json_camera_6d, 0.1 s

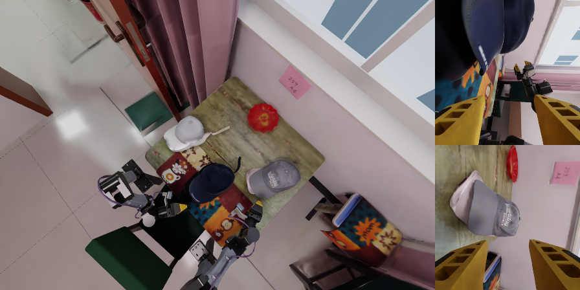R 198 301 1052, 43 -74 52, 15 -51 -84, 49. L -174 324 1097, 97 -22 14, 8 -27 -96, 60. Camera 1256, -1 -24 -97
{"right": {"position": [0.198, 0.301, 1.052], "rotation": [-0.892, -0.440, 0.106, 0.153, -0.513, -0.845], "gripper": 0.049}, "left": {"position": [-0.174, 0.324, 1.097], "rotation": [-0.250, -0.937, 0.244, 0.076, -0.270, -0.960], "gripper": 0.060}}

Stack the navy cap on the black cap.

{"right": {"position": [0.198, 0.301, 1.052], "rotation": [-0.892, -0.440, 0.106, 0.152, -0.513, -0.845], "gripper": 0.050}, "left": {"position": [-0.184, 0.319, 1.102], "rotation": [-0.267, -0.939, 0.218, 0.105, -0.253, -0.962], "gripper": 0.060}}
